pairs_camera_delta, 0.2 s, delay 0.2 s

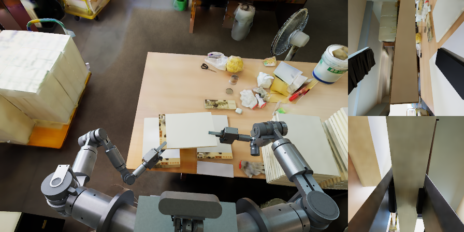R 246 120 1345, -99 -12 7, 0 -52 -85, 14. L -60 195 1295, 68 -63 38, -1 51 86, 71. Camera 1425, 1 -52 -85

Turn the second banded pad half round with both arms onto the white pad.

R: position x=+7 y=-6 z=+4 rotation rx=+0.0 ry=-0.1 rz=+0.0 grip=-14 | L: position x=+89 y=+0 z=+3 rotation rx=-0.7 ry=-11.7 rz=-19.5 grip=+1
